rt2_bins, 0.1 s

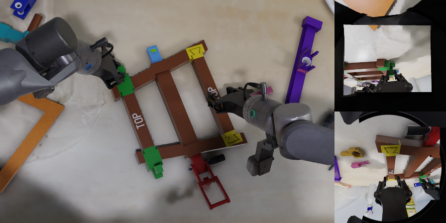R 415 -64 68, 46 19 -87, -38 92 0, 39. L 459 160 49, 18 -45 -87, 92 40 -2, 17. Camera 178 198 848, 24 -18 -96, 1 -98 18

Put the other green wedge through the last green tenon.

0 128 128 128 128 128 128 112 128 128 128 128 128 128 151
